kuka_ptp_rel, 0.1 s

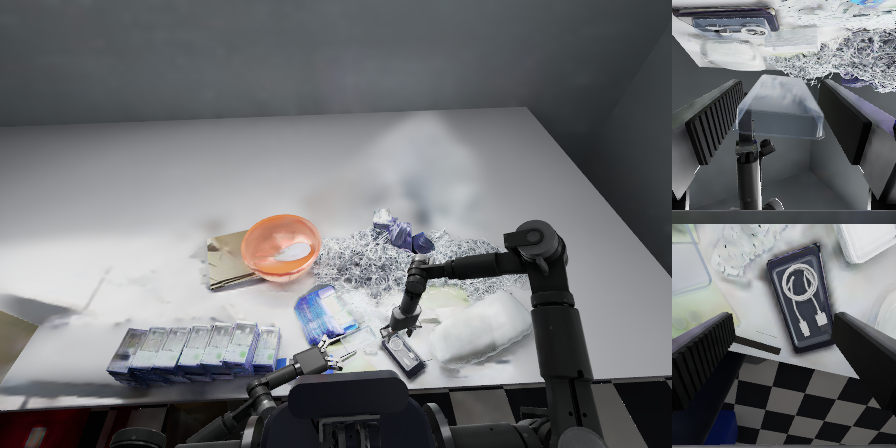R joints 16 81 -40 -88 112 54 54, 403 -214 137, -1 3 -100, 23 -97 -3, 73. L joints -81 -77 148 -111 -13 19 -166, 396 -44 119, 44 -87 -22, 89 45 -1, 58. Camera -88 20 1280, 67 -3 -74, -6 -100 -1

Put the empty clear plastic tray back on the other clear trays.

R: PTP_REL {A1 0.06, A2 0.60, A3 -0.16, A4 0.28, A5 0.88, A6 -0.93, A7 5.32}
R: GRIP(74.5)
L: GRIP(42.3)
